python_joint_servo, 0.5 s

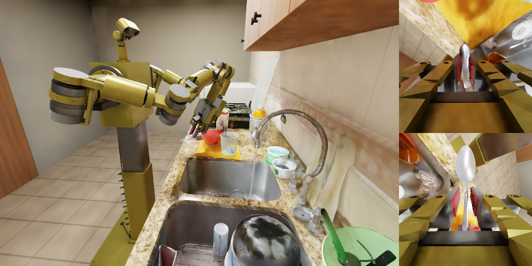R joints -20 110 -158 55 84 -100 19, 343 10 394, -41 18 -89, -70 56 44, 19. L joints -154 -108 138 -57 -65 116 -116, 397 77 393, -39 -14 -91, 72 -66 -21, 11. Camera 475 -983 763, -9 93 -34, 100 10 0
right.servo_j([-0.349, 1.920, -2.752, 0.956, 1.472, -1.738, 0.336])
right.gripper.move(0.019)
left.servo_j([-2.695, -1.883, 2.416, -0.995, -1.140, 2.017, -2.017])
left.gripper.move(0.011)

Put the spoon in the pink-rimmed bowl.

right.servo_j([-0.295, 1.934, -2.717, 0.894, 1.485, -1.774, 0.304])
right.gripper.move(0.042)
left.gripper.move(0.004)
